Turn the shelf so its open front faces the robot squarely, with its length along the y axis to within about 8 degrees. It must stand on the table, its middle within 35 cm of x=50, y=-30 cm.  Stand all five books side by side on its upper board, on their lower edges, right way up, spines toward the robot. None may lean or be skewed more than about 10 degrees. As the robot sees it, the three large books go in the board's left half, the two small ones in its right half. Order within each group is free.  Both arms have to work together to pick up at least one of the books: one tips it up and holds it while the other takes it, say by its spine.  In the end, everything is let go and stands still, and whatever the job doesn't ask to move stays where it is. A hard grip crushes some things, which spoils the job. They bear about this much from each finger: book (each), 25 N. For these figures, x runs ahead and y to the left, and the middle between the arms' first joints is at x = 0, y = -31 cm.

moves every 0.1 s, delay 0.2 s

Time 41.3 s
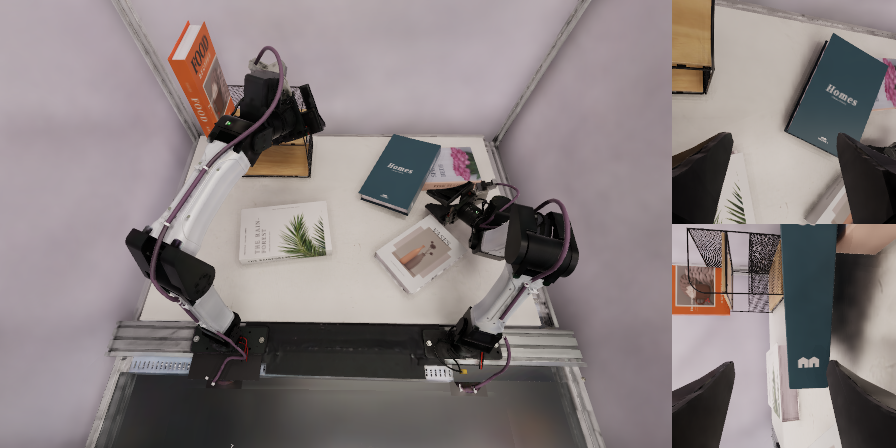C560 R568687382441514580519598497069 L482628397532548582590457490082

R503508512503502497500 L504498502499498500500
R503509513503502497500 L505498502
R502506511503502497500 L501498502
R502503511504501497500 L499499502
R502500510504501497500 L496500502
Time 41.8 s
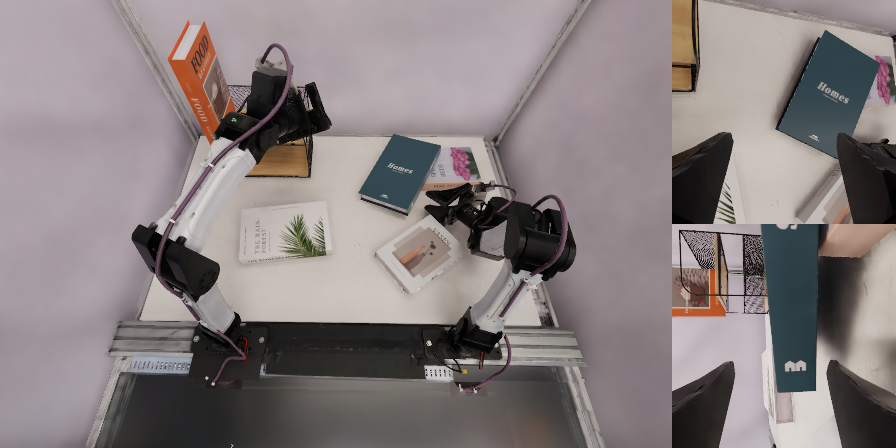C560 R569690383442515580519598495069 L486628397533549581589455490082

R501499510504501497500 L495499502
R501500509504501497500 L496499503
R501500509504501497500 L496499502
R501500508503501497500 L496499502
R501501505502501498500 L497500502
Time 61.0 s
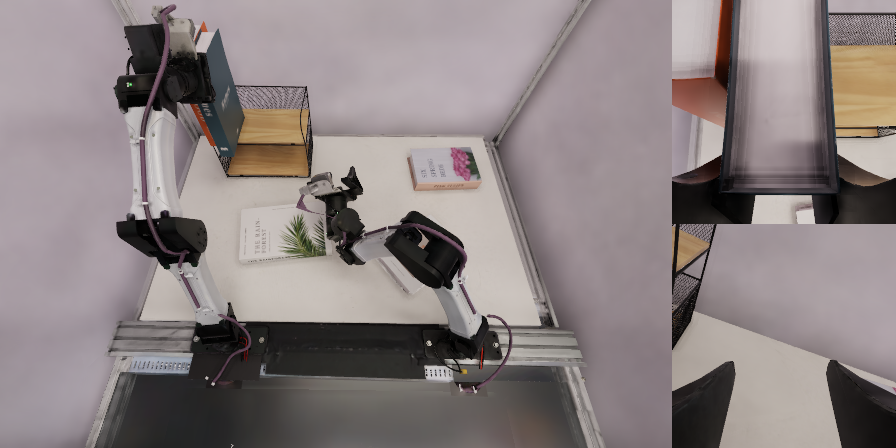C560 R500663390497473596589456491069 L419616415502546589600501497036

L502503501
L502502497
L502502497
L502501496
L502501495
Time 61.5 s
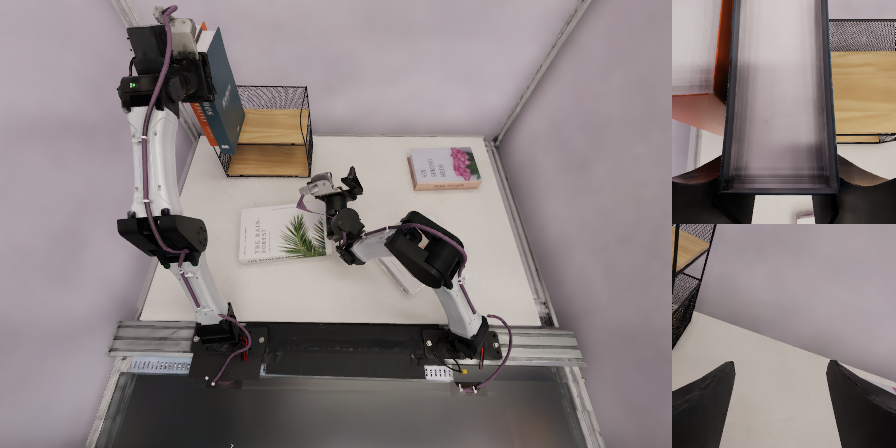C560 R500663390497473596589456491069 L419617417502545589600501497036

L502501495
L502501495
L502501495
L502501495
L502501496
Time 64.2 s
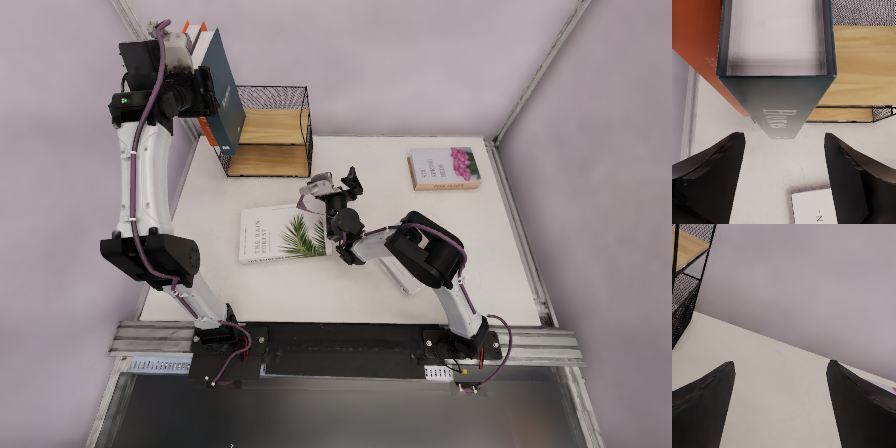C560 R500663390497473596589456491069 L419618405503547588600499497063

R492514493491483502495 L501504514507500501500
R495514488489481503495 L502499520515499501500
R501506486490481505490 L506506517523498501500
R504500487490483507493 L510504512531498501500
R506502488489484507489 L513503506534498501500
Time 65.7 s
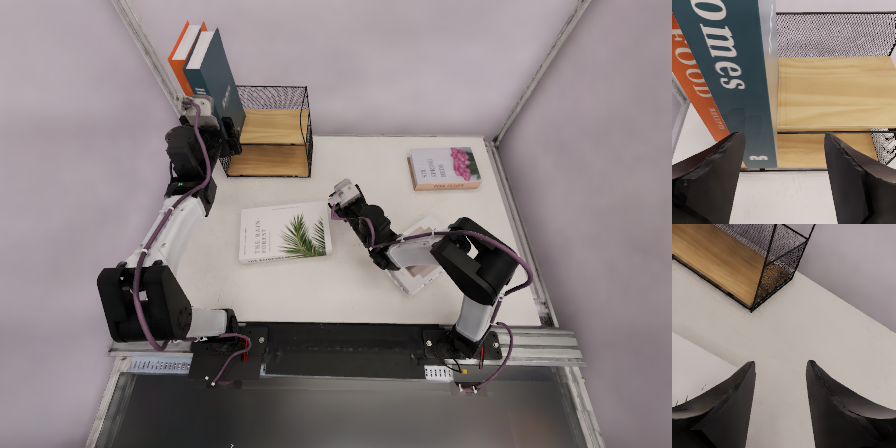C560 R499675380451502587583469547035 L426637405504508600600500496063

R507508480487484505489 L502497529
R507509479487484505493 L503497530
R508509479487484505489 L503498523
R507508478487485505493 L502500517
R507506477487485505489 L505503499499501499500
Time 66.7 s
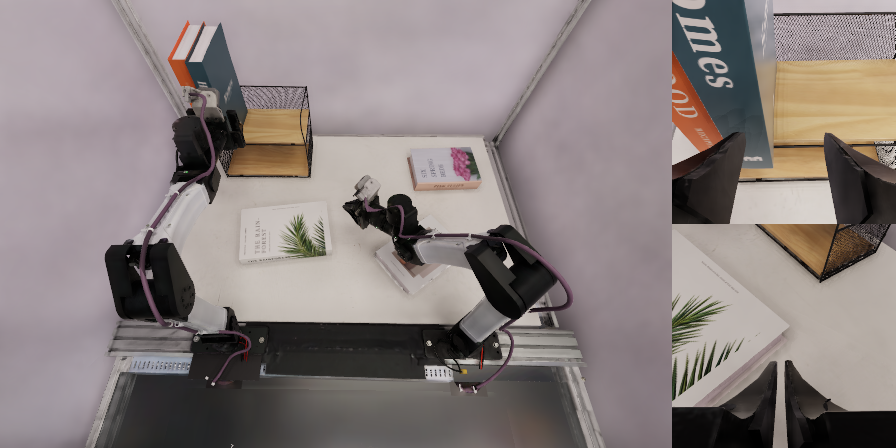C560 R503679370423516562562493578003 L428639410507511599600500493061

R507504484492492503496 L505530469488511498493
R507503485492492503500 L506534468486513498493
R508503485492492503500 L505539462484515497490
R508504484491491503500 L505537458483518497486
R508505482491489503500 L507534456483521496486
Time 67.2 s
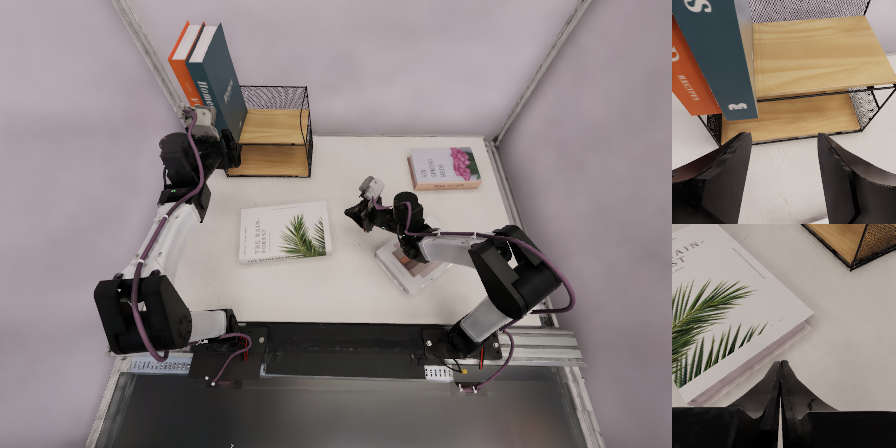C560 R504681366416519552553502585000 L428643396518519596598496482052

R507504483492490503500 L507533462484519497490
R507505483491490502500 L508537460483520497486
R506507483491490502500 L509540457482521496486
R506507484491490501500 L507539457483520496490
R506507486491491502500 L507539455484520496486
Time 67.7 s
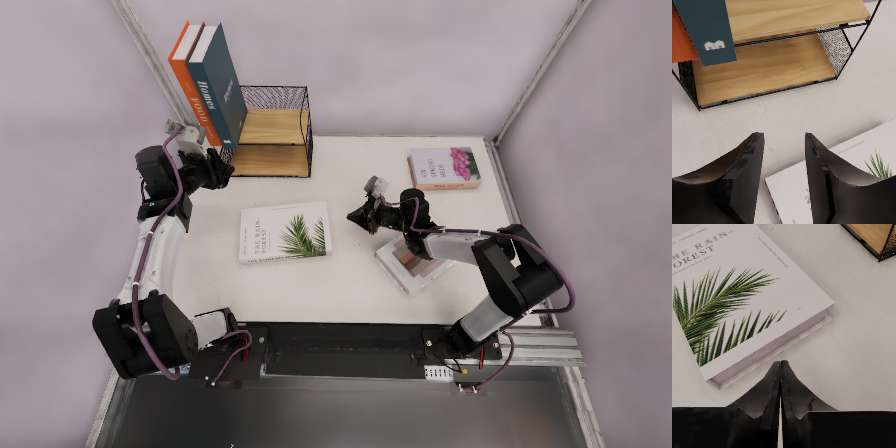C560 R505682362411520540543511590000 L427650383535531588594489467030

R505508486490491502500 L510539453485521495486
R504507487490490502500 L511540450486521495489
R504509488490490501500 L511540449487521494492
R503508490490490501500 L512539448488521493492
R503506490490491502500 L513538447489521491494
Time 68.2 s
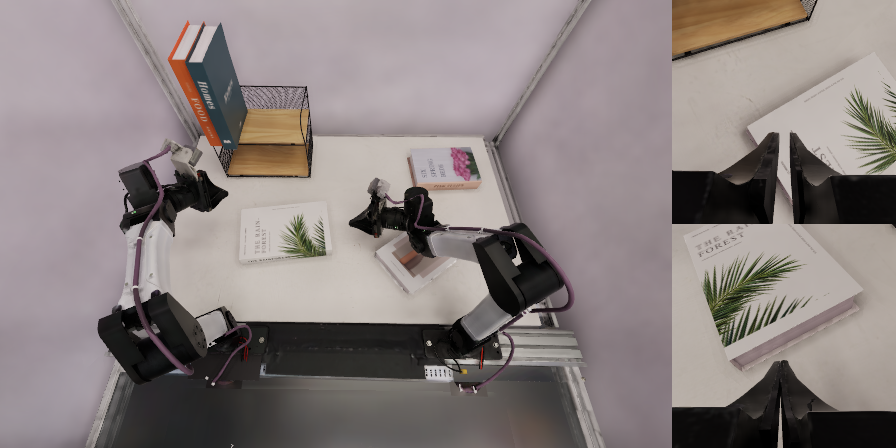C560 R507683358406521528532519593000 L425659369550541576586480454009

R503505492492493502500 L514531457491517492500
R503505492492493502500 L510535460488516490500
R503505494492493502500 L506537461486515490500
R503504495492493502500 L501538463485514489500
R502506495491492503500 L495534465485515489500
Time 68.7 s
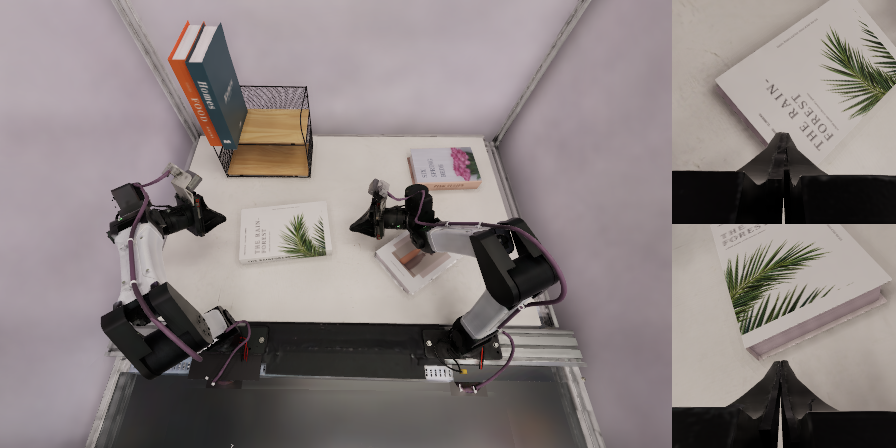C560 R507685355404520517522527594000 L424670355562547563578473443000

R501506495491492503500 L494526470488516489500
R500506495492493503500 L493520475490515490500
R498508495493494503500 L498520479492512490500
R497509496495496502500 L503517483493509491500
R496510498496497502500 L504515487495506492500
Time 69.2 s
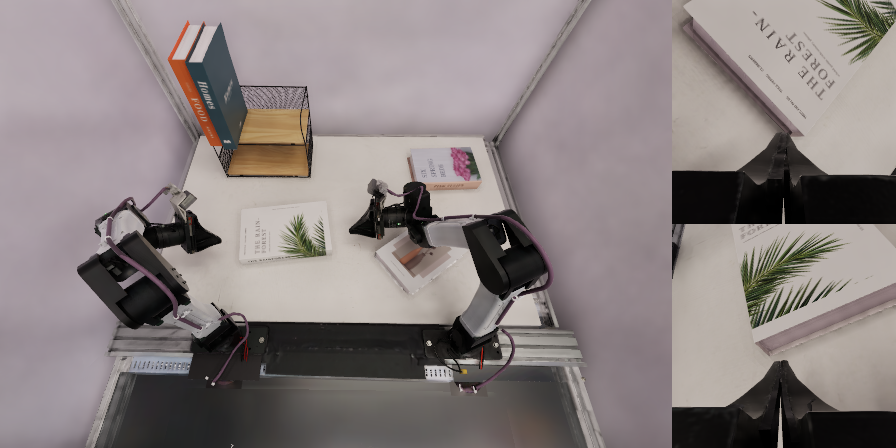C560 R507687354402519507513535593000 L417683346573549547567457440000

R496508498497498501500 L503513490495505492500
R495505498498498502500 L503511491495504492500
R495503499 L504510491494503492500
R495503499 L504508492494503492500
R495504498499498501500 L504507492494502492500
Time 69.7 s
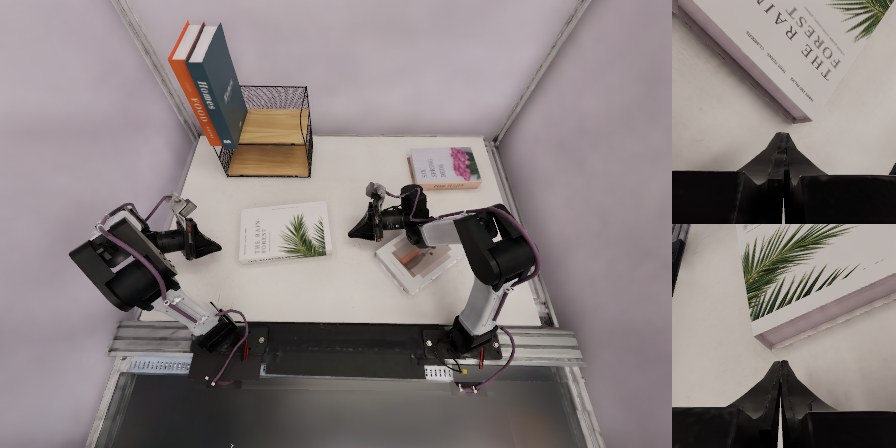C560 R506691353402518504511539591000 L416690344578547542562453437000

R495504496499497501500 L504508492494502492500
R495503496499497501500 L504506492494502492500
R495502496 L505503493494502493500
R496501496 L506501493495502494500
R496499497 L506499494495502494500
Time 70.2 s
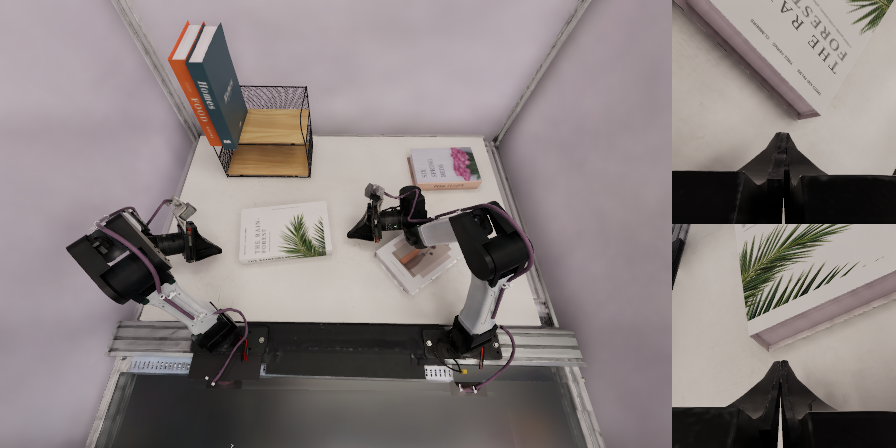C560 R505693354402517503510540591000 L415693344579546541561451437000

R497499497 L506498494495502494500
R497500497 L506498494495501494500
R497500497 L506498494495501494500
R498500498 L506497494496501495500
L504497495497501497500
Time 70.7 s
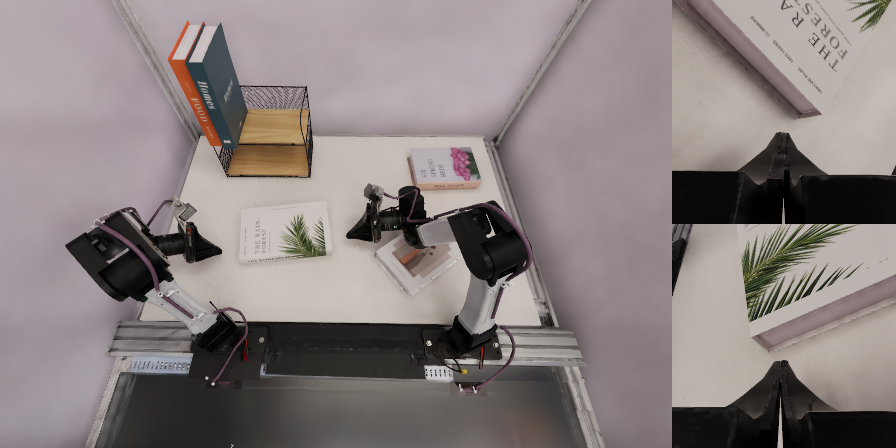C560 R505693353401517502509540591000 L415694343580545540559449438000

L503497497
L501498498
L500499500
hold
hold
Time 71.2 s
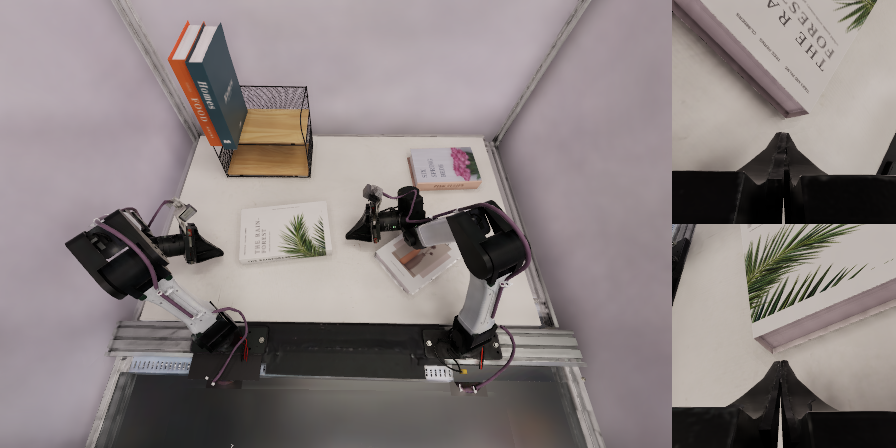C560 R504693353401516501508540591000 L417693342582543537557445439000

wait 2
R492506504501503501500 L502512510502498501500
R484511509503505502500 L505523519504496502500
R477521508502504501500 L512530520503496501500
R475527506501504500500 L521533517501497498500
R478520505501504500500 L523523513500497496500
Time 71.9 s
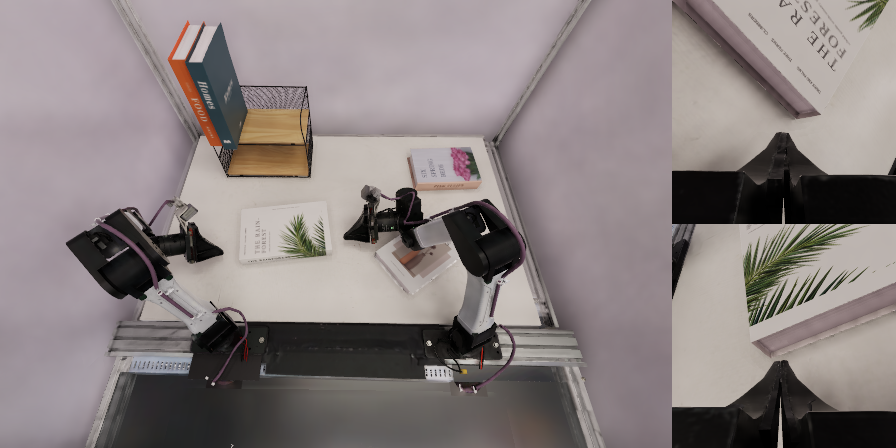C560 R502695353401516501507540591000 L416696344581545538559448438000

R481512505500505500500 L522515510500496495500
R482504504500505500500 L523507508500496495500
R481500504500504500500 L523501506501496495500
R483500502498503499500 L523495504500497495500
R486501500495502499500 L522490501498497495500
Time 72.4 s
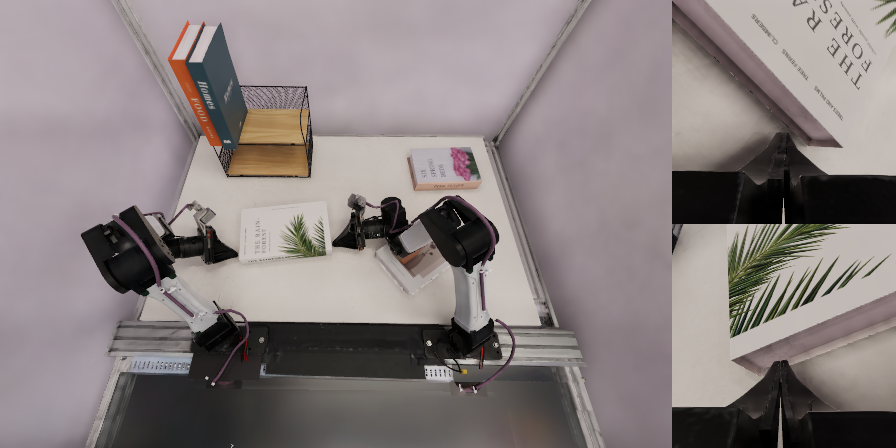C560 R494703351401516500507542590000 L424705346581546537558445440000

R493499500491502499500 L517486499494497493500
R497497499488502499500 L515484495491497491500
R499491499485502499500 L514480495487496490500
R499485500483502500500 L514474495484496488500
R500477501481502501500 L514468495480495487500
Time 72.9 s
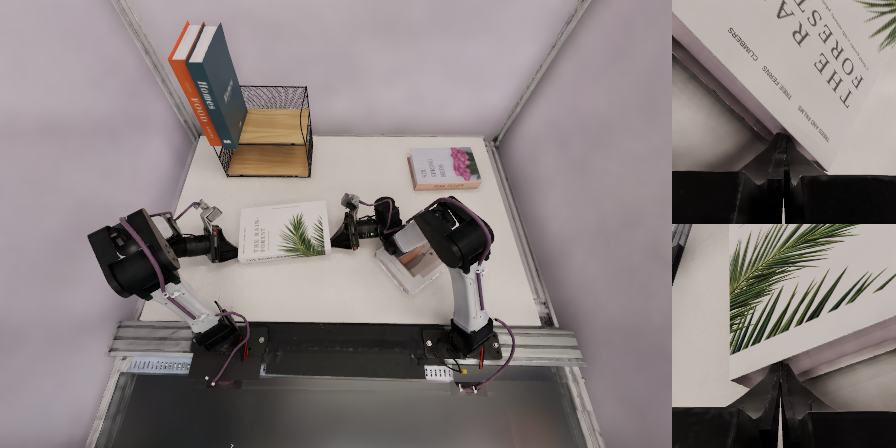C560 R490702351401516499507548587000 L428703346581547536559441444000

R501469502479502502500 L515464494477495487500
R502461502477503502500 L516461494474494486500
R503453503477504503500 L515459494473493486500
R504450503477505504500 L515460494472492487500
R504451504477505504500 L515461495471492487500
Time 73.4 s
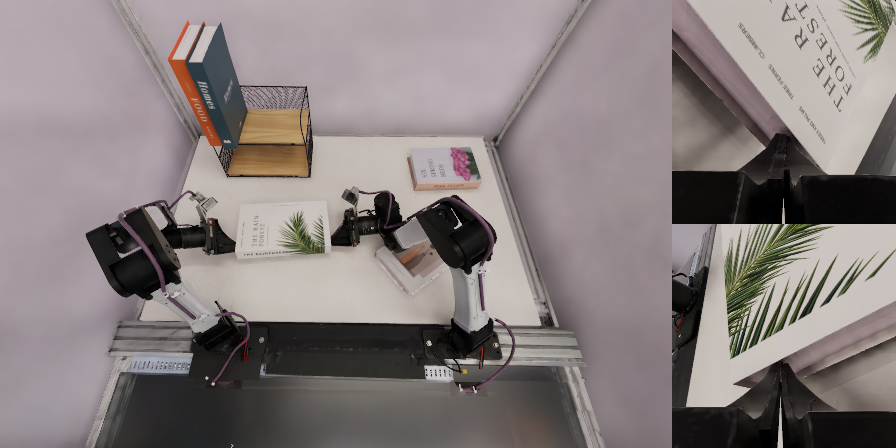C560 R490698351401516498510569572000 L428695347583546532556427460000

R505455505477506504500 L515463496471492488500
R505457505476506504500 L515464497471491489500
R506459505476507503500 L515466498471491490500
R507460505475507503500 L515468499470491490500
R507462506475508503500 L514469501470491491500
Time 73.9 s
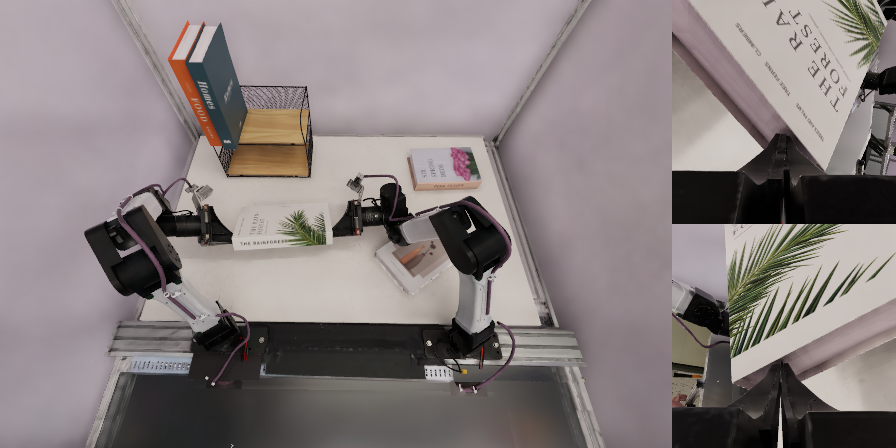C560 R491686352401513500511587549000 L430683348584547526551415487000

R507464508475508502500 L514471502470490491500
R506467509475508502500 L513474503469490492500
R506468511475509501500 L513477505469490492500
R506470514476509501500 L512480508469490493500
R506471516476510501500 L511482510469490494500
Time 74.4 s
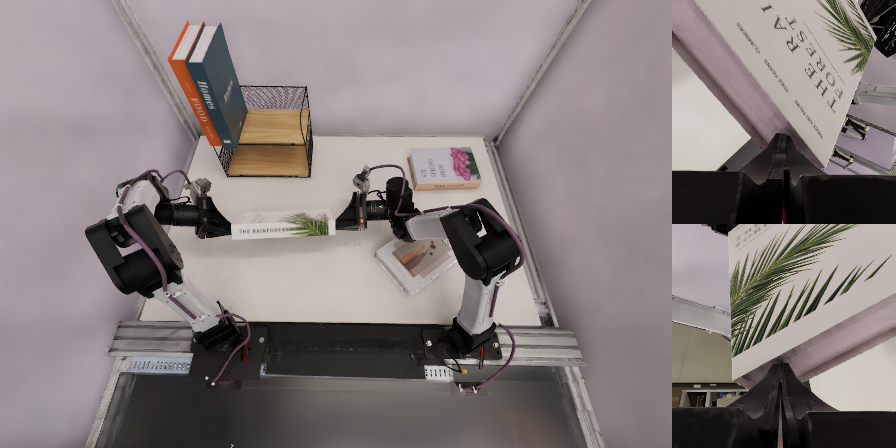C560 R493677354401512504512597519000 L432674350584550521547413516000

R505474519477510501500 L510485512469489494500
R504477521476511500500 L510487514469489495500
R503480525476511500500 L509490516469489496500
R502483527476511499500 L508491518469490497500
R501487530477511499500 L507493521469490497500
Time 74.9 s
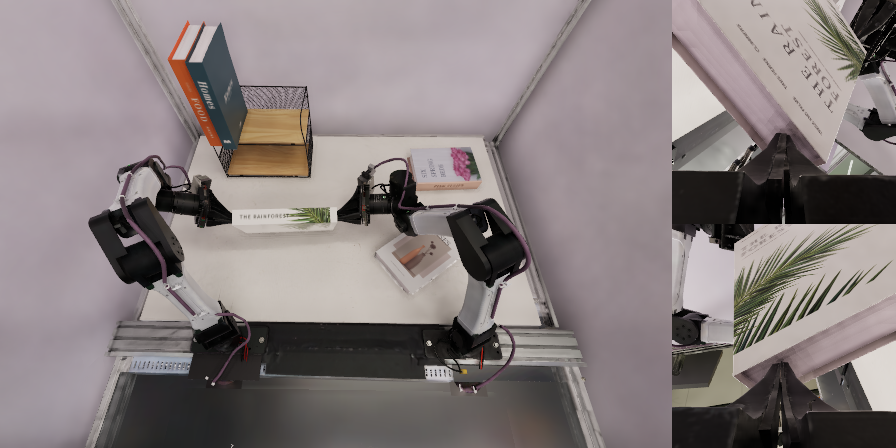C560 R495672358401513508512598488000 L433669355583554515542422546000

R501492532476510498500 L506495522469490498500
R500498532477510497500 L505497523471490498500
R500505533477510496500 L505499523473491499500
R500507530483510497500 L504504523480492500500
R501507529489511498500 L504509523486492502500
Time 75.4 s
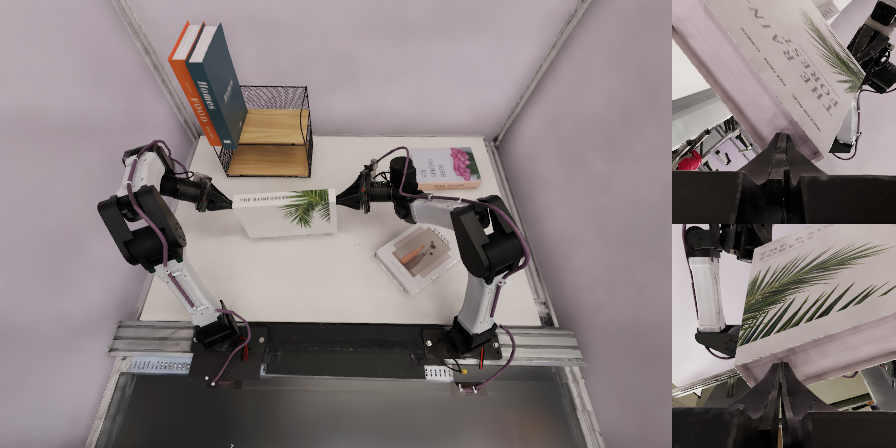C560 R495666368402516512510592463000 L432669365581558508537439570000

R501512521495510499500 L505515516492492502500
R502517515499510499500 L505519512496492503500
R502519508500507499500 L507518502497496501500
R502521502500504499500 L509514492497500499500
R503517499499503498500 L500506488497502499500
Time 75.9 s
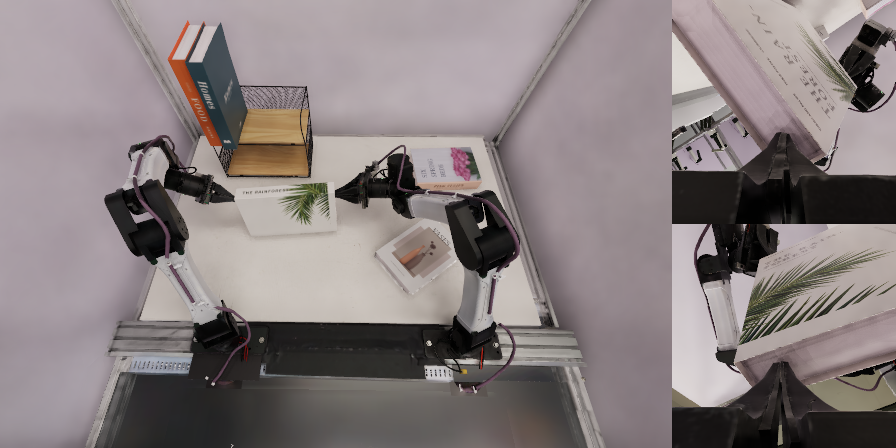C560 R495670375403519518508588452000 L431673371579561507532450580000

R505514499498503498500 L490501487497503499500
R505511499498503498500 L479496490495500500500
R504510500498503498500 L471493495493497501500
R504509500499502498500 L469488504494491507508
R504509500499502498500 L473482508495486512508
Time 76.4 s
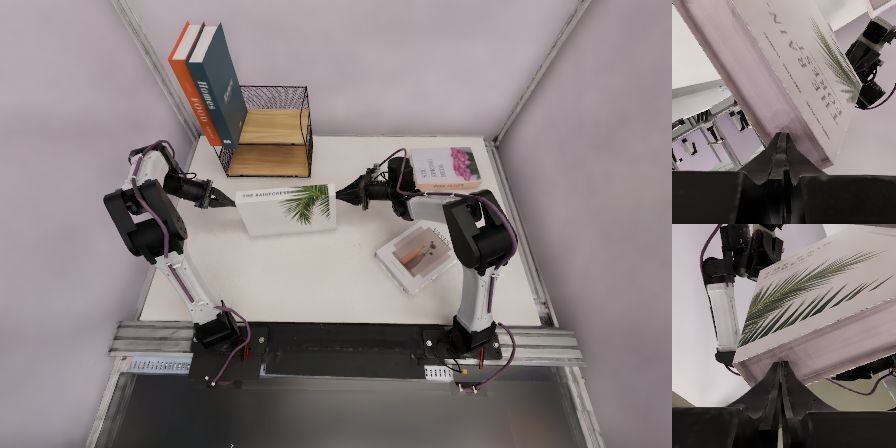C560 R495672375404519519508587452000 L428674369579561504532453583000

R504509500499503498500 L487477506493482516518
R504509500499502498500 L497471505492478518513
R504508500499502498500 L508464500490478520525
R503505501 L517464496486479519516
R501503501 L527475499482480519528
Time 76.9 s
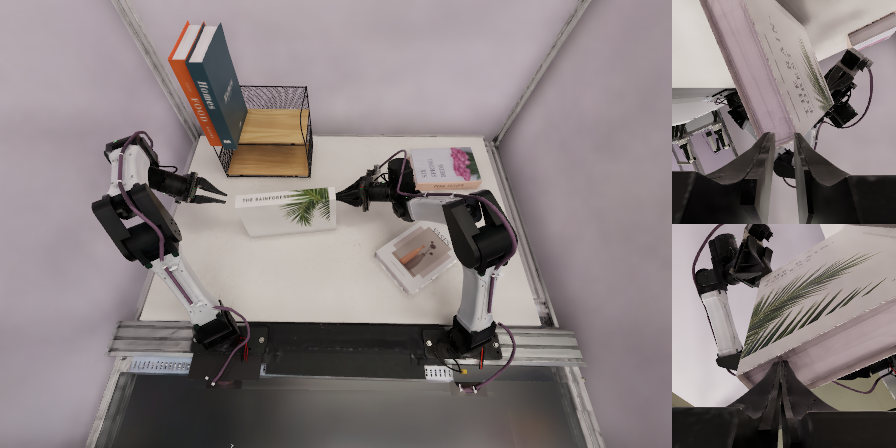C560 R495673374404520519508587451000 L420668371569572512523463590019

R501502500 L530484505481480520517
L533489509483479521528
L536490509487478522517
L526491506492480518512
L526492503494482517517
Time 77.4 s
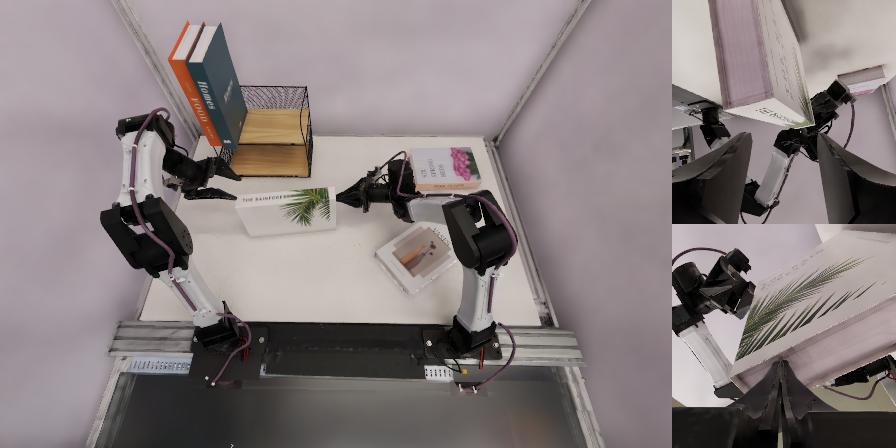C560 R495675375404521520509587451000 L433660371549587507514485598058

L524493503495483515516
L524495502495485515513
R500498500 L525494502496488512507
R500498500 L520494502498489510506
R500498500 L515495503499490508500
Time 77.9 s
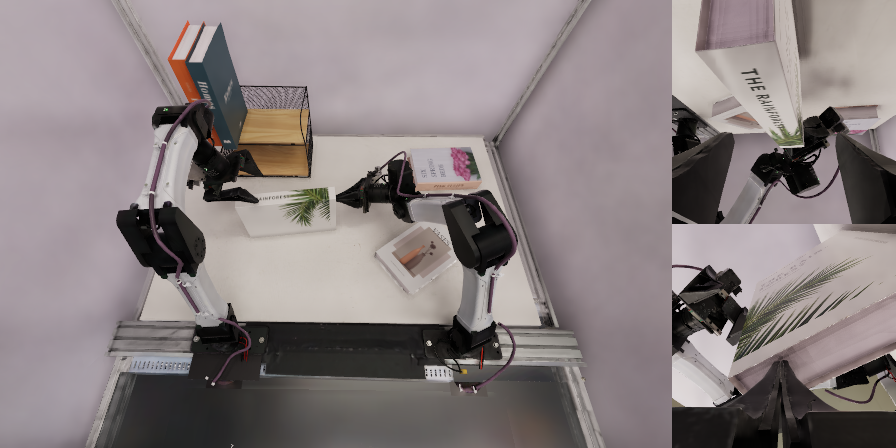C560 R495675374404521520509587451000 L446659371532595501504498600081

R500498500 L510498504499491507500
R500498500 L509498505500492506500
R500498500 L508499505501493505500
R500498500 L508501505500494504500
L508502506500495504500
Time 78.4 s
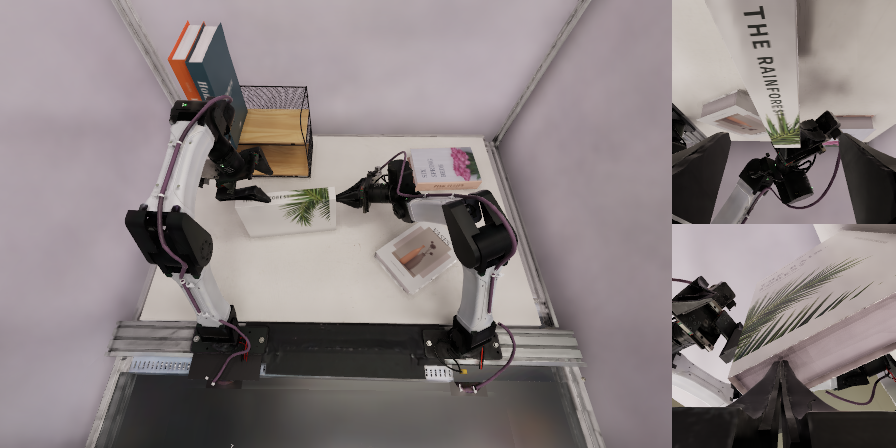C560 R495675374404521520509587451000 L453657370525597501497500600085

L508501506500495504500
L506502507500496504500
L503504506500496503500
L500504506500496503500
L499504506501497503500
